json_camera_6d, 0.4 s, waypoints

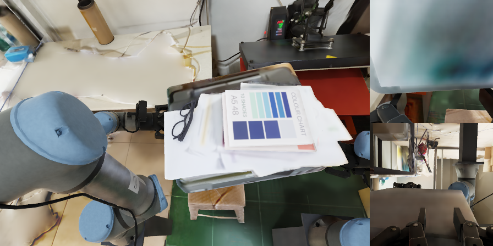R 417 114 664, -95 10 30, -4 89 -45, 36. L -15 -7 810, 99 -1 13, 7 86 -50, 86. Camera 936, -15 -47 -87
{"right": {"position": [0.417, 0.114, 0.664], "rotation": [0.310, 0.440, 0.843, -0.044, 0.892, -0.449], "gripper": 0.036}, "left": {"position": [-0.015, -0.007, 0.810], "rotation": [0.107, -0.505, -0.857, 0.074, 0.863, -0.500], "gripper": 0.086}}

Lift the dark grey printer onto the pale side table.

{"right": {"position": [0.406, 0.097, 0.657], "rotation": [0.330, 0.439, 0.835, -0.054, 0.892, -0.448], "gripper": 0.035}, "left": {"position": [-0.027, -0.024, 0.804], "rotation": [0.117, -0.497, -0.860, 0.075, 0.868, -0.491], "gripper": 0.086}}
